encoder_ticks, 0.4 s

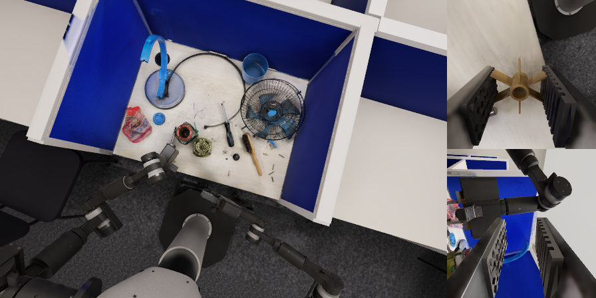R joints 118 -66 0 84 27 46 94, 332 -16 176, 19 92 33, -6 -33 94, 22. L joints 60 97 -48 -87 -21 111 59, 407 179 46, -3 -7 -100, -95 31 0, 32. Camera 435 -57 1228, 9 2 -100, 28 -96 0
3388,1298,2045,3004,2360,2569,3117,22,2732,3150,1507,1054,1813,3314,2720,32

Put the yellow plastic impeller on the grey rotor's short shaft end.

3411,1267,2043,2965,2370,2576,3129,22,2709,3158,1295,1016,1545,3278,2744,20
